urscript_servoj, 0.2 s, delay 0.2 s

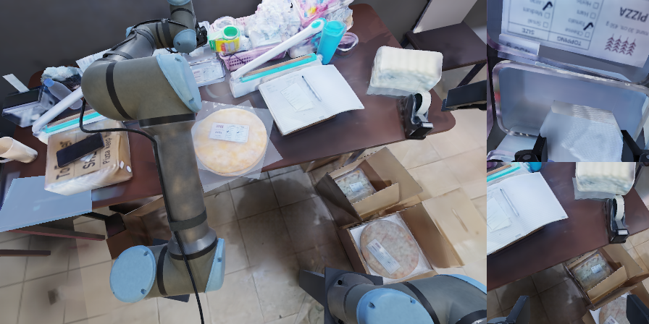R joints -72 -53 -112 -79 83 16, 368 -339 427, 47 -1 -88, -1 -100 0, 87. L joints -76 -144 -57 -47 96 158, 899 402 86, 32 19 -93, -60 80 -4, 64. Camera 80 -10 760, 39 14 -91, 15 -98 -8
servoj([-1.2580, -0.9307, -1.9510, -1.3791, 1.4413, 0.2872]) # right
rq_move(1) # right
servoj([-1.3179, -2.5070, -0.9914, -0.8253, 1.6692, 2.7655]) # left
rq_move(68) # left

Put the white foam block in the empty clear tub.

rq_move(0) # right
servoj([-1.3214, -2.5403, -0.9992, -0.7829, 1.6703, 2.7622]) # left
rq_move(119) # left
